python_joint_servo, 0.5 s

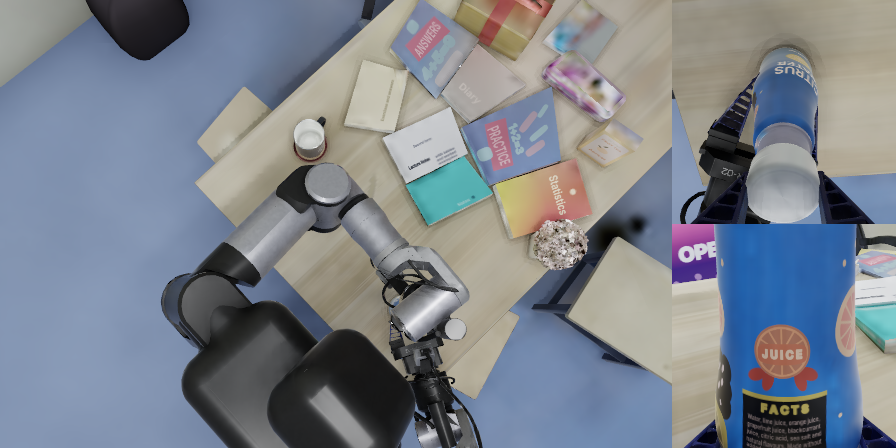R joints -15 -49 68 -80 -17 -43 -80, 265 -55 80, 45 89 -9, 89 -45 0, 63. L joints -82 23 -61 -105 76 99 -92, 265 -53 228, 0 0 -100, 100 -8 0, 39. Camera 154 71 1423, 10 10 -99, 72 -69 0
right.servo_j([-0.266, -0.847, 1.191, -1.388, -0.304, -0.751, -1.400])
right.gripper.move(0.063)
left.servo_j([-1.423, 0.405, -1.063, -1.833, 1.324, 1.721, -1.607])
left.gripper.move(0.039)

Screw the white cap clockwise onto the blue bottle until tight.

right.servo_j([-0.266, -0.847, 1.192, -1.388, -0.304, -0.750, -1.400])
right.gripper.move(0.060)
left.servo_j([-1.467, 0.435, -1.151, -1.828, 1.355, 1.625, -1.614])
left.gripper.move(0.000)
